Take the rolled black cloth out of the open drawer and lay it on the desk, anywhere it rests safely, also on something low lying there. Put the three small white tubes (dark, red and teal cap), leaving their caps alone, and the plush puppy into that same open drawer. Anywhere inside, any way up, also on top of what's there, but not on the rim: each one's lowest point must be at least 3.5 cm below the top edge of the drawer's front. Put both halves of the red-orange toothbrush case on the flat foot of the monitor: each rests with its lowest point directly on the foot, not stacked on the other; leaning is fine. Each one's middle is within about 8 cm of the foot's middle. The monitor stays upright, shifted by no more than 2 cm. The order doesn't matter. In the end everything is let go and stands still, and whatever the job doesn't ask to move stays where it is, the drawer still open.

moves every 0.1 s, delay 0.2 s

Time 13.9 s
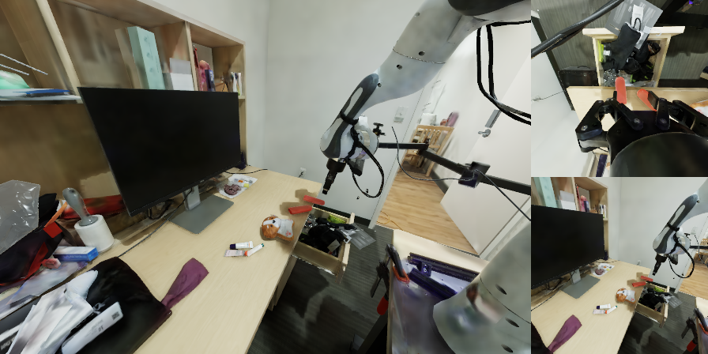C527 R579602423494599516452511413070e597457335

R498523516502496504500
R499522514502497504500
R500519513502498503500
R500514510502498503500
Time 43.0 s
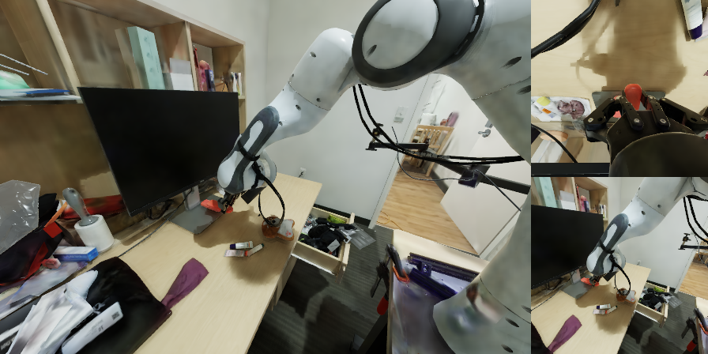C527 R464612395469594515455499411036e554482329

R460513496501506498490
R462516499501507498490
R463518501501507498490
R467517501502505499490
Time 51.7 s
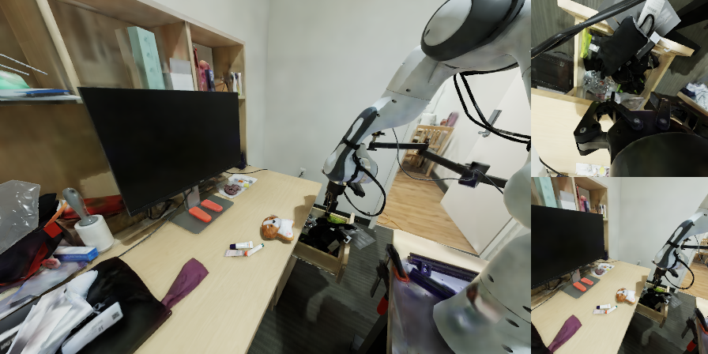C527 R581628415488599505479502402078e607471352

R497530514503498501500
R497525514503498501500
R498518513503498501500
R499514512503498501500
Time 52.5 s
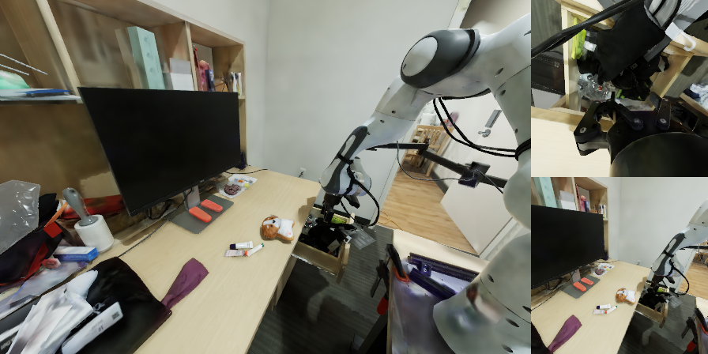C527 R580641416487599504479501402078e607482359

R499511509503498500500
R499509510503498500500
R499506509503498500500
R499503509503498500500
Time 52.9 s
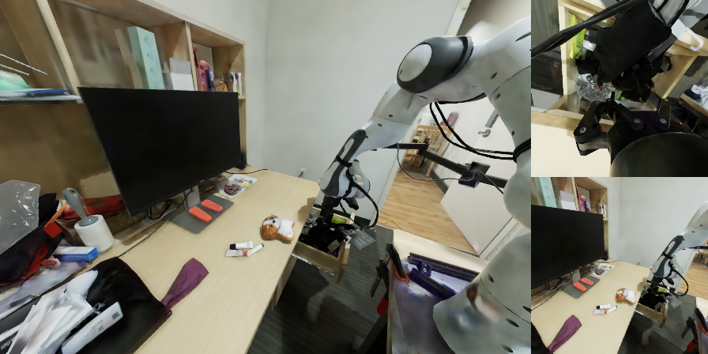C527 R580644417487599504479501402078e607485360

R500501509503498500500
R500501509503498500500
R500501509503498500500
R500501507503498500500
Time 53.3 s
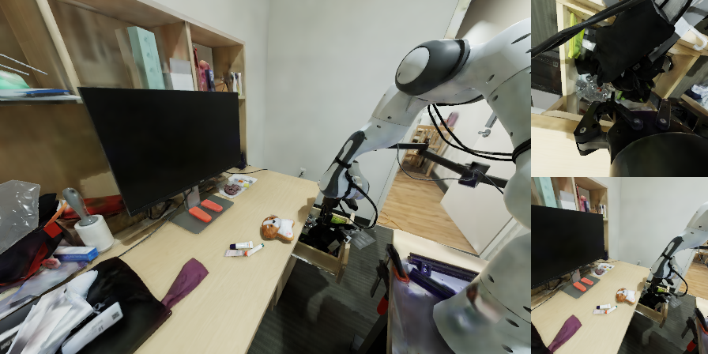C527 R580645417486599504479501402078e607486361

R500501504
hold
hold
hold
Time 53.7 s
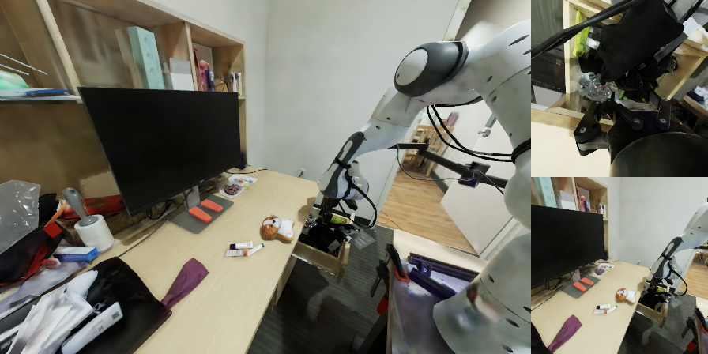C527 R580646419486599507481504402078e607487361

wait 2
R499508501
R499518503
R497530504
R496539505
R495542505
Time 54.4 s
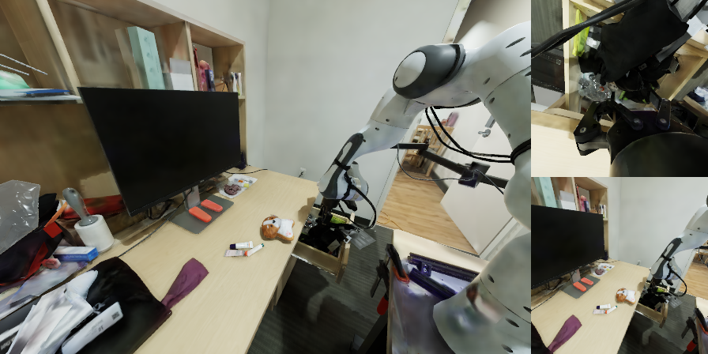C527 R580647419486599507481504402078e607489362

R494542506
R495534506
R496526506
R497519506
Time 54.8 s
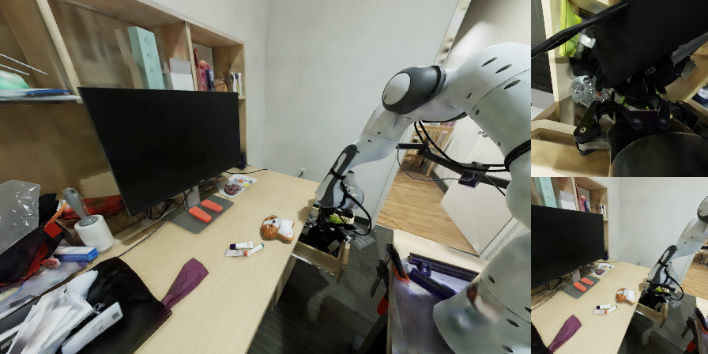C527 R579658420487599507481504402078e605498365

R498515505
R499510504
R499506502
R499503501500500500460
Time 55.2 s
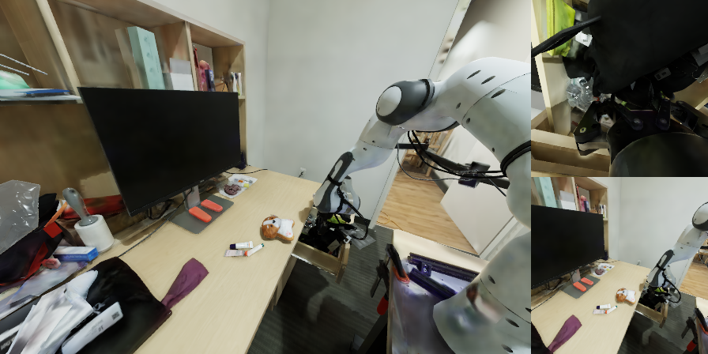C527 R578664421486599507481504402078e604504367

R499501501500500500460
R500500500500500500460
R500500500500500500460
R500501498499500500460
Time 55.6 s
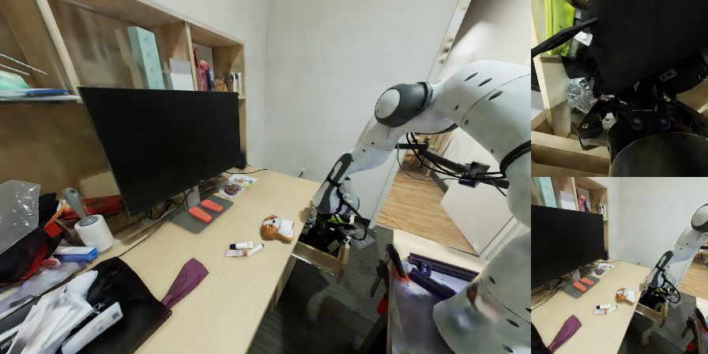C527 R578665421486599507481505402060e604505367

R500501497499500500460
R500501497499500500460
R501501497499501500460
R501501497
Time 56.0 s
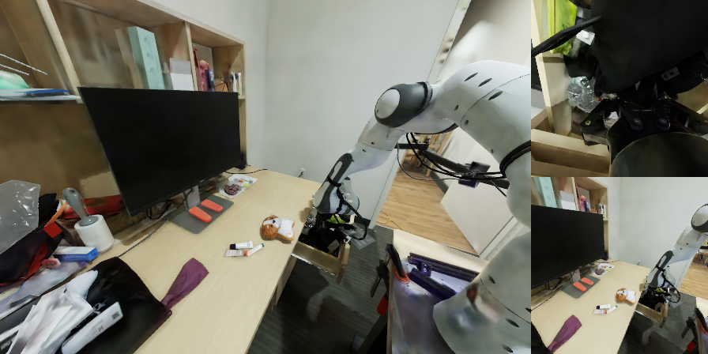C527 R577665422486599508482505402050e604505367

R501501497
R501501497
R501501497
R500494496499500501490
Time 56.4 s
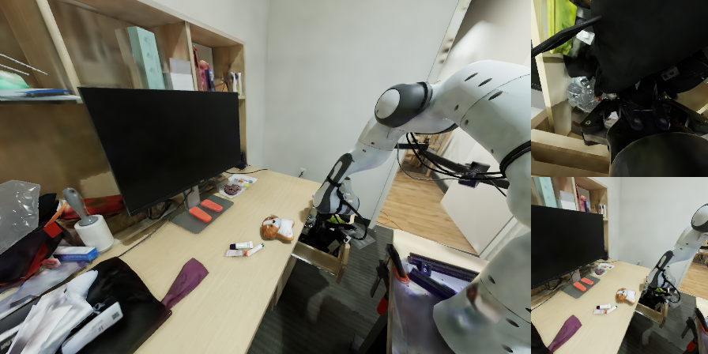C527 R577665422486599508481505402050e604505367

R500487495500500502490
R499477494501500503490
R498467493501500505490
R497457493502500506490
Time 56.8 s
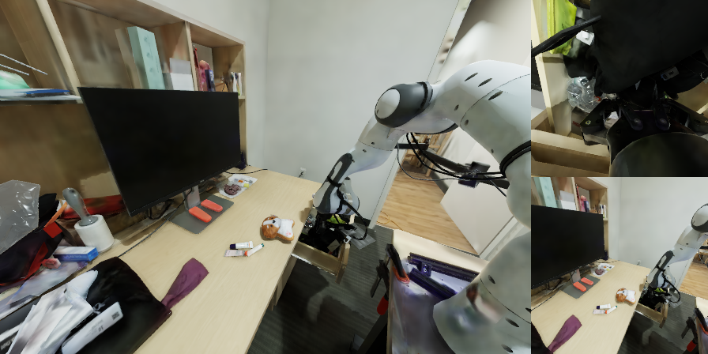C527 R577665422486599508481505402050e604505367

R497450495503500506490
R497449497504499506490
R498452496504499505460
R498463497503498504463
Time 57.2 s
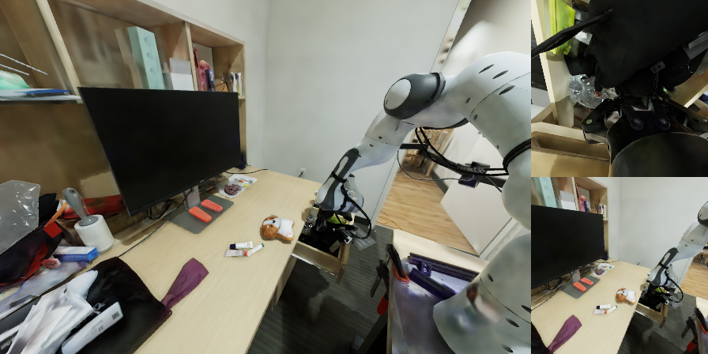C527 R577659420482598508479504402041e609500366

R499472498503498502470
R499480499503498502476
R499484501503498501486
R499486502503498501500
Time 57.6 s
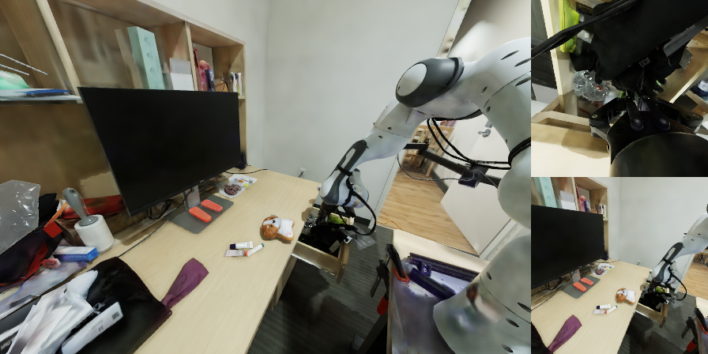C527 R577652419480598509479505402010e613494364

R500486503503498501500
R500487503
R500490502
R500494501
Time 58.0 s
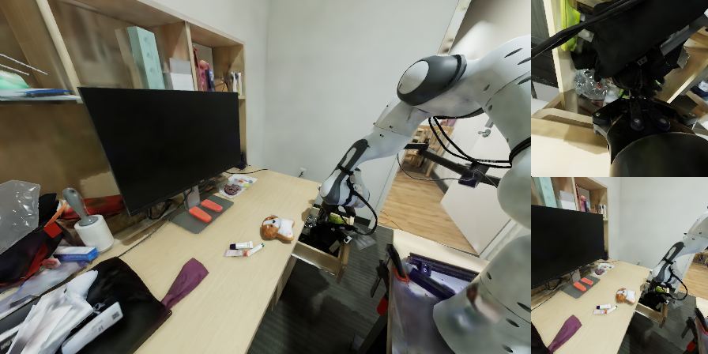C527 R576650418479597510480506402000e613492364

R499498500
hold
R498502500
R499502501
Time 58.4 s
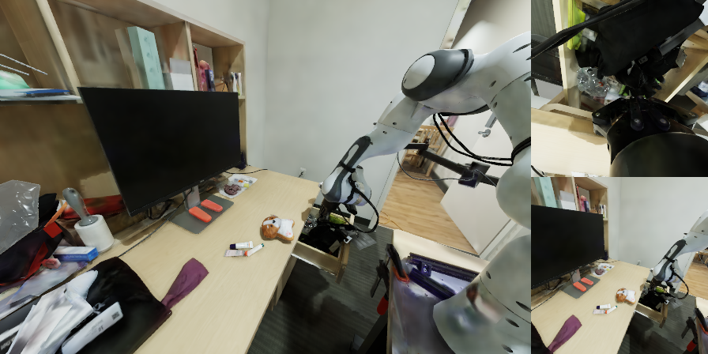C527 R577647419479597511481507402000e614490363

R500502502
R500502502
R500502502
R500502502
R500502502
R500502502
R500502502500501500540
R500502502500501500540
R499502501500500500540
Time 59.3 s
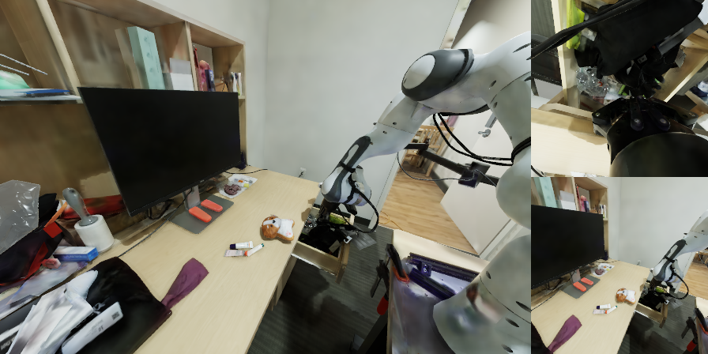C527 R577647418478597511481507402002e614490363

R499502501500500500540
R499502501500500500540
R499502500500500500540
R499502500500500500540
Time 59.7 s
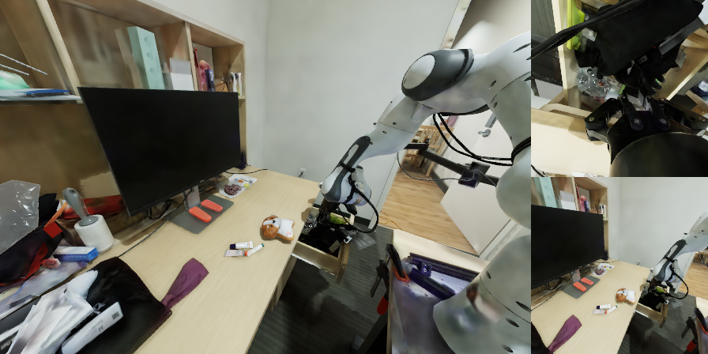C527 R577647419478597511480507402036e614490363

R499502500500500500537
R499501500500500500528
R499500500500500500519
R500500500500500500509
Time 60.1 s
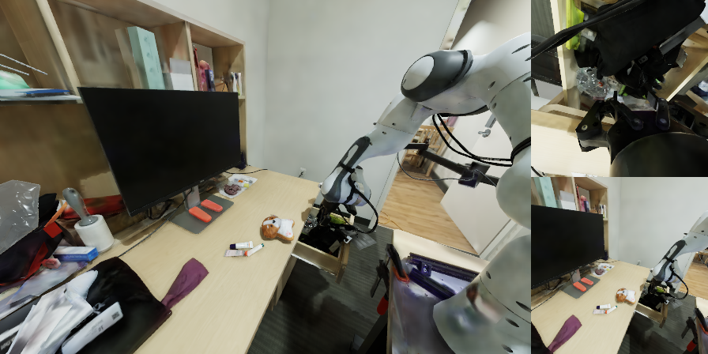C527 R577648419478597511480507402074e614491363

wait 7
R503503500499499497500
R505507499498498495500
R508513499496497491500
R509518498494497488500
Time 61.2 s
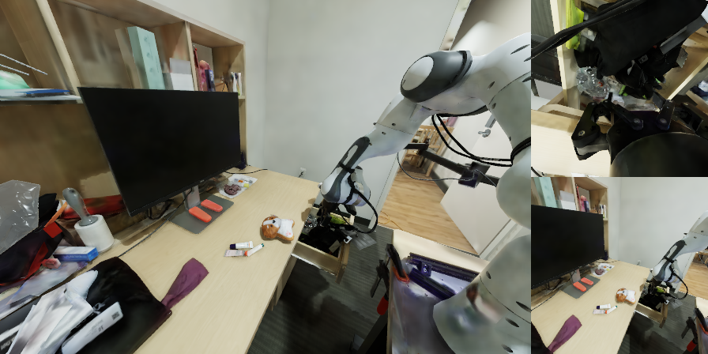C527 R577648419479597511481507402088e613491363

R506523499495498491500
R502525501496500494500
R500528501497501497500
R502530501497502498500
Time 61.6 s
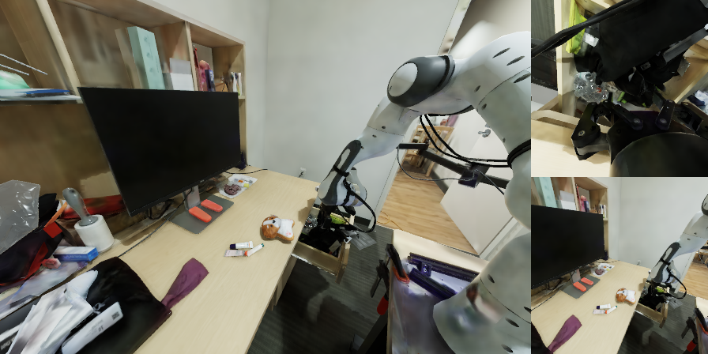C527 R578653419487599508485506401088e606493364

R503524501498502499500
R502521502
R501517502
R501514503
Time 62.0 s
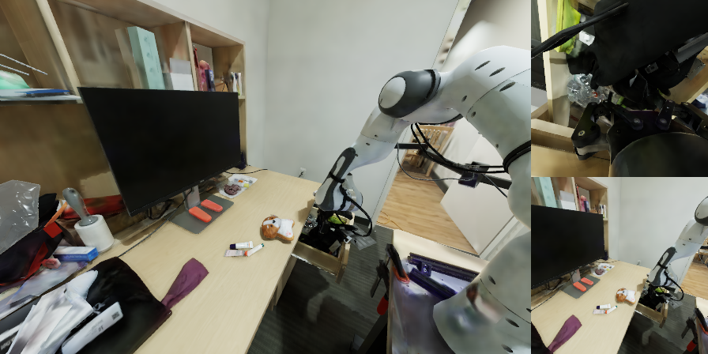C527 R578660418488599506485505401088e604499366

R501512502
R501512502
R501510501
R501510501
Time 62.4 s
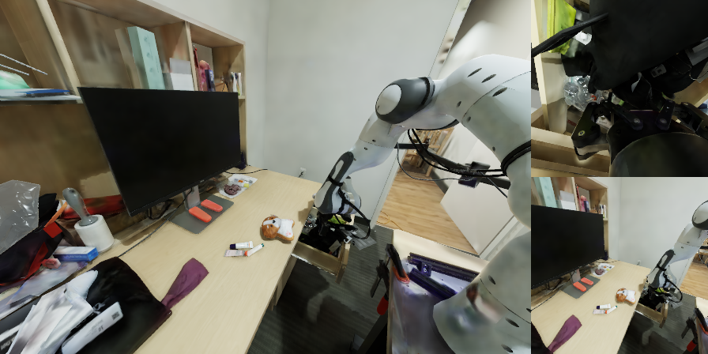C527 R578664419488599506485504401088e604503366

R500510501
R501509501
R501508501
R502506500
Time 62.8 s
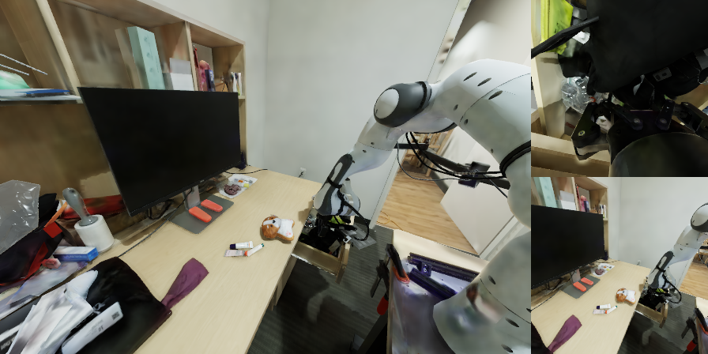C527 R578666419488599506485504401088e603505367

R502505499
R502504498
R502504498
R503504498
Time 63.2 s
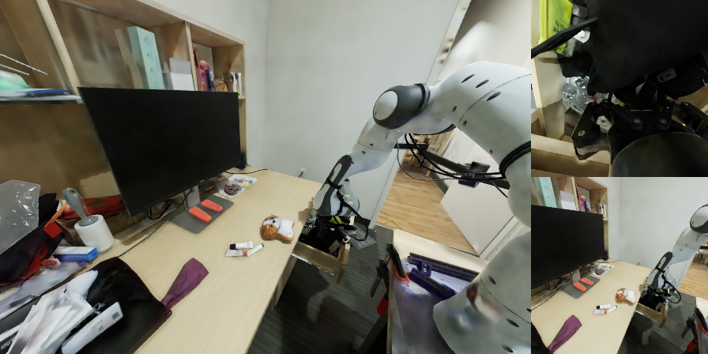C527 R577667420488599506485504401088e603506367

R502503498
R502503498
R502502499
R502502499
R502501499
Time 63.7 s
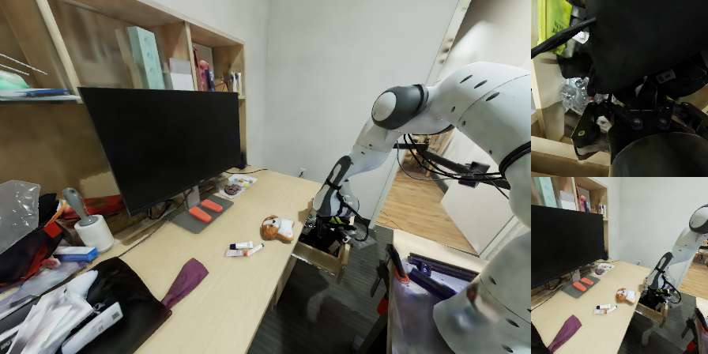C527 R578667419489599506484504401088e602506367

R501501499
R501501499
hold
hold
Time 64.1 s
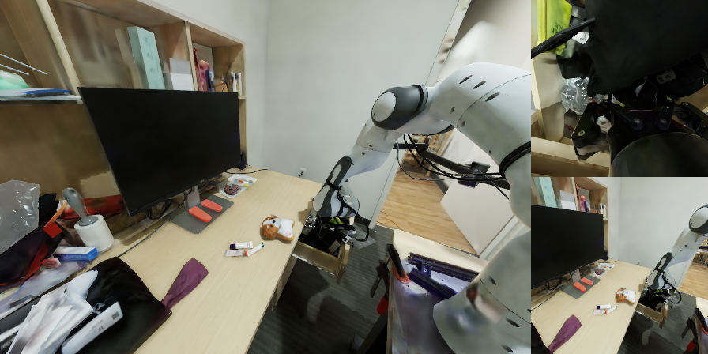C527 R578668419489599506484504401088e602506367

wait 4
R501500499499500500460
R501500499499500500460
R501500499499500500460
R500500499499500500460
R499500499500500500460
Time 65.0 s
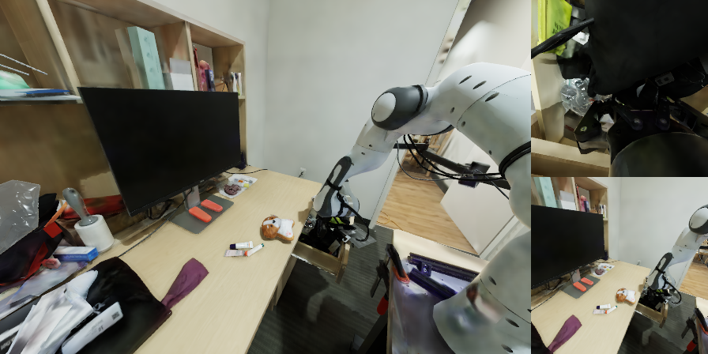C527 R578668419489599506484504401070e602507367

R498500498499500500460
R498500498499500500460
R498500498499500500460
R498500498
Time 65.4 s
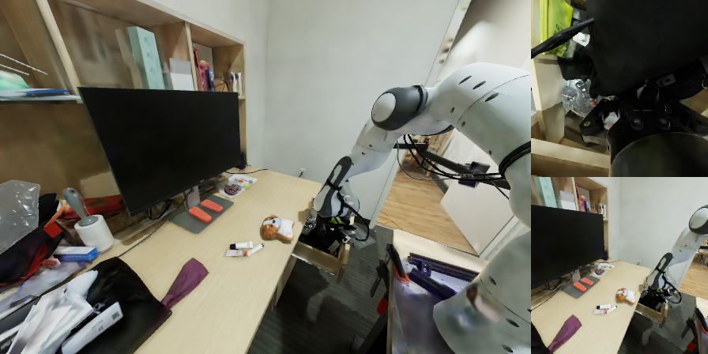C527 R578668420489599506484504401055e602507367

R498500498
R498499498
R498499498
R498499498
R498499498
R498499498
R498499498
R499499499
R499499499
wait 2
R499491498501500501490
R499484498501500502490
R499472497502500504490
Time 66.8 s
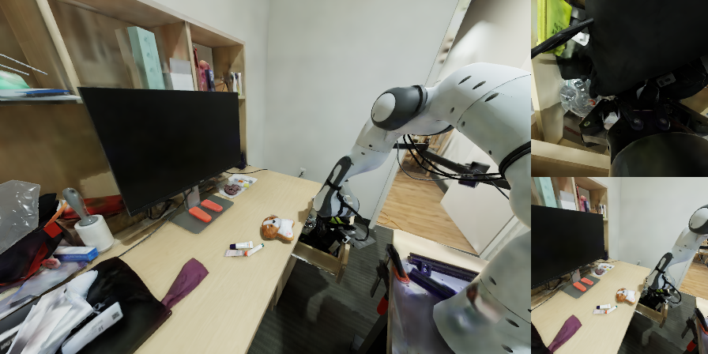C527 R578668419489599505484503401055e602506367

R499462498503500505490
R501453501505500506490
R504446504506500507490
R505447505507500506490
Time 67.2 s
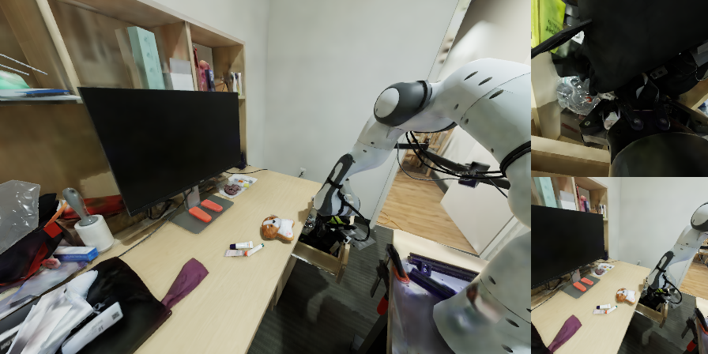C527 R576665417487599504484502401054e604503367

R506450505507499506490
R506462506506498504490
R506472506506498503490
R506480508506498501490
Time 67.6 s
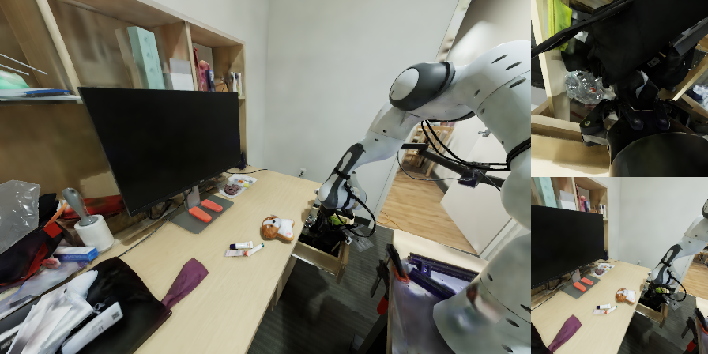C527 R576654416482598505482502402053e610495365

R505485510506498501490
R505486512506498501490
R505487513506498501490
R505488511505498501490
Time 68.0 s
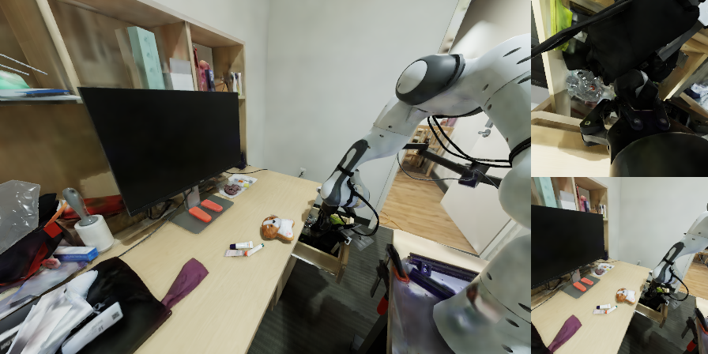C527 R576652415481598506482502402052e612492364

R504491507503499500490
R503494504
R500498501
hold
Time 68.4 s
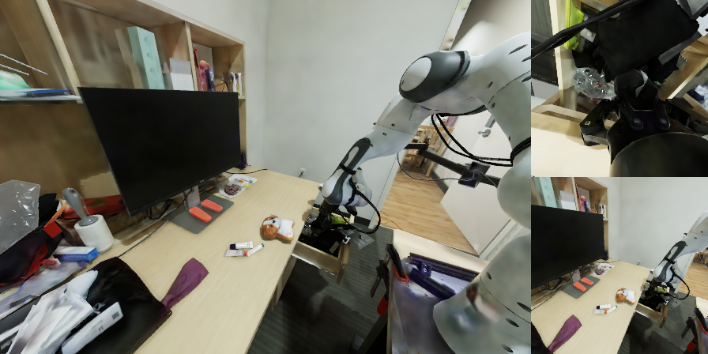C527 R577649417480598510484506402052e613491363

R499502500
R499502500
R499502500
R499502500
R499502500
R499502501
R499502501
R499502501
R501493498
R503485495
R507465489499500498490
R510446483498501497490
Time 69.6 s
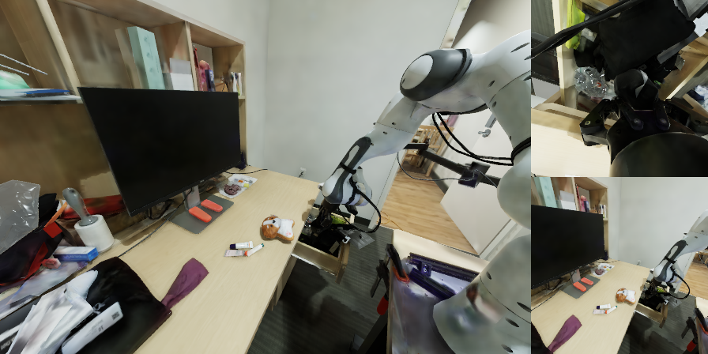C527 R577648417480598510484507401052e613489363

R511428481500503498490
R512416480501506499490
R510411482502509500490
R509410484503512501490
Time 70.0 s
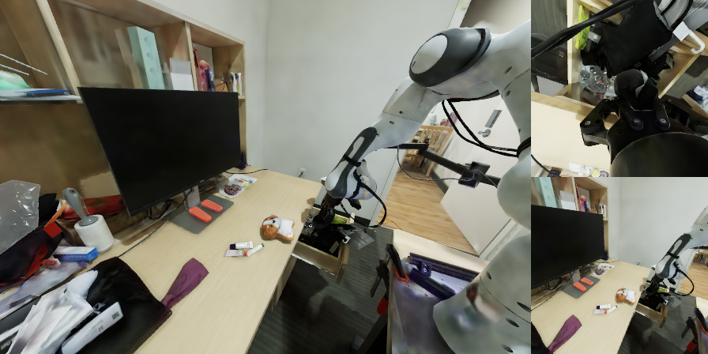C527 R578637416481598512484509402052e613480358

R494422496504514501490
R478434507505515502490
R465457515504513502490
R458476520503511502490
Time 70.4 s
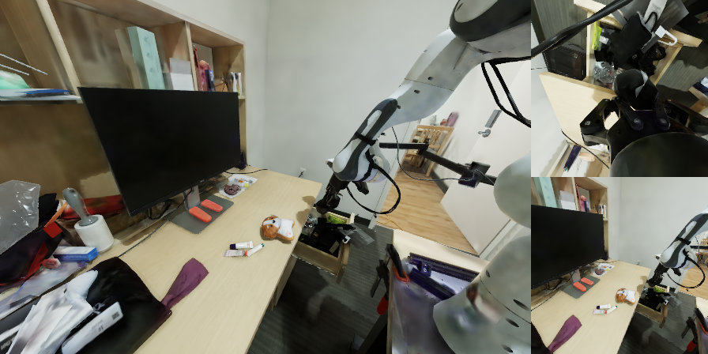C527 R578613416482596520475515404052e613463345

R459490524502510501490
R473497522501508501490
R474500526502508501490
R472503530502509502490
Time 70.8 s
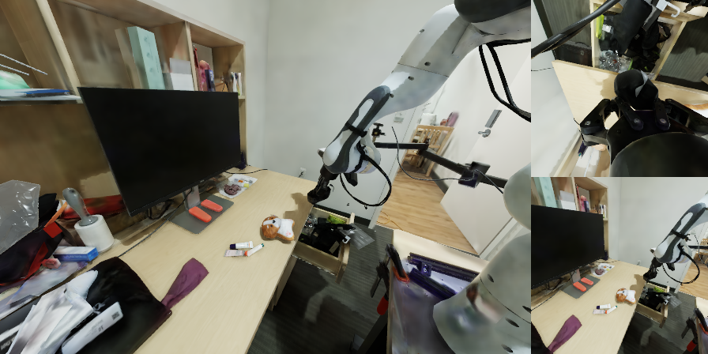C527 R567605420482595526468519407052e606459340

R467505535503510502490
R472506529502508502490
R469507530502507501490
R468507532502507501490
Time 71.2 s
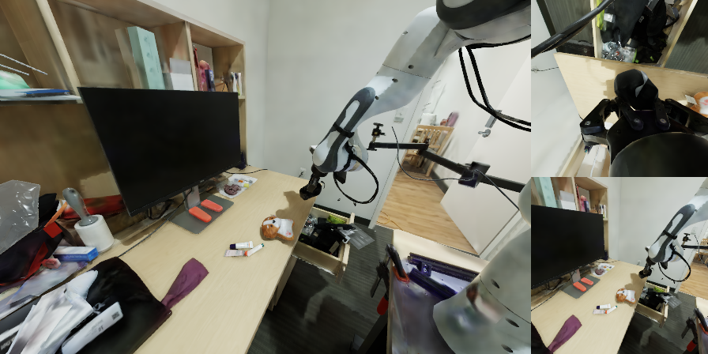C527 R557603427483594530462522410052e597461341

R465507536503508501490
R471507530502507501490
R473515527502507501490
R477520525501507501490
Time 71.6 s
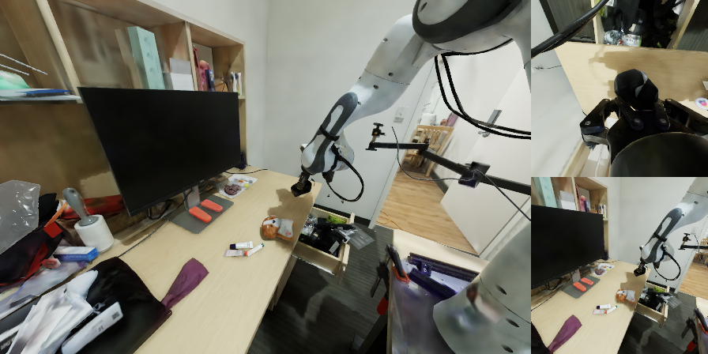C527 R547603433483592534458525413052e589465342

R480523524501507501490
R484521522501506501490
R489521518501505501490
R495520514501504501490
